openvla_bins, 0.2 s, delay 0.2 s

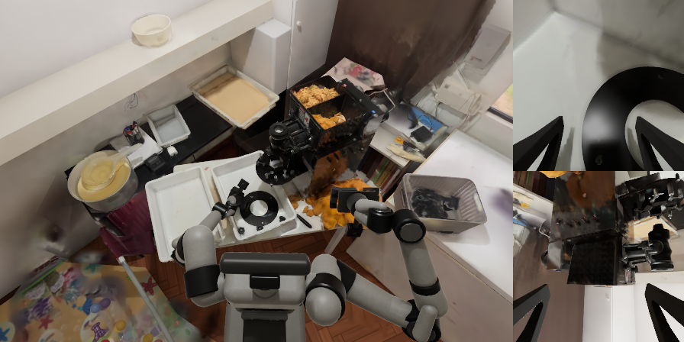R 288 61 862, 7 -30 95, -100 -1 7, 89. L -51 122 1426, 48 -18 86, 80 50 -35, 67. Camera 1324, -2 -54 -84

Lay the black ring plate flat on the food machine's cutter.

128 128 128 128 128 128 253 128 133 136 129 129 128 193
